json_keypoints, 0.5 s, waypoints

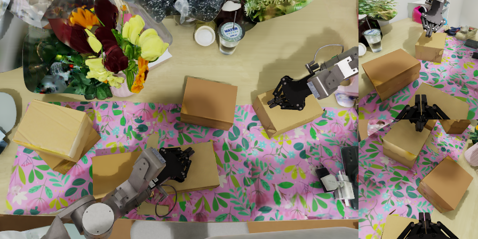R 391 -232 120, -8 74 -67, 89 35 28, 2. L 302 -7 112, 48 -83 -29, -86 -50 2, 2. Camera 118 49 823, 36 -6 -93, -16 -99 0
{"right": {"points": [399.7, -320.7, 200.4, 381.1, -235.8, 117.0, 400.3, -228.4, 123.0]}, "left": {"points": [244.6, 92.5, 146.4, 292.5, -12.6, 111.7, 311.4, -1.6, 111.4]}}

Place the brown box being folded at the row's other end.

{"right": {"points": [395.1, -489.1, 176.9, 404.1, -409.2, 87.1, 426.0, -408.4, 92.8]}, "left": {"points": [321.0, -41.0, 175.4, 343.8, -124.9, 92.0, 365.3, -118.8, 94.7]}}
